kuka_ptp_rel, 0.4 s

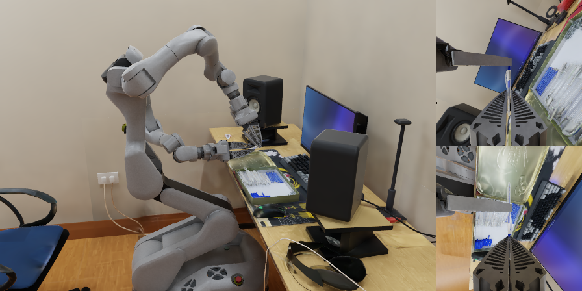R joints 43 15 -129 -92 74 -65 29, 531 -27 176, 41 -35 -84, 90 31 31, 0. L joints 81 19 68 -117 19 72 56, 511 45 133, 99 15 -3, 4 -44 -90, 8. Camera 90 -1757 823, 14 93 -34, 99 -14 0

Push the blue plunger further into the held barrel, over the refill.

L: PTP_REL {A1 -2.04, A2 7.81, A3 -0.05, A4 -3.75, A5 1.14, A6 -1.67, A7 -8.93}
L: GRIP(0.0)
